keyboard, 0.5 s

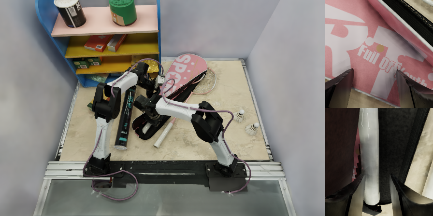R -58 909 416, 4 95 30, 83 14 -54, 34. L -20 906 595, 78 63 -3, -1 -3 -100, 60. Camera 954, 0 87 49, 100 0 0

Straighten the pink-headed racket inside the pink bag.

R> d3 f9 s2
